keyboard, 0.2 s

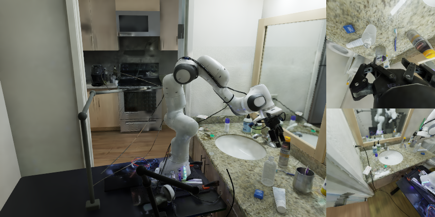R 639 534 1054, 37 88 -31, 64 -1 77, 89. Camera 744, 0 30 95, 100 0 0

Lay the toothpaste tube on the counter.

> d10 r10 s15 e1
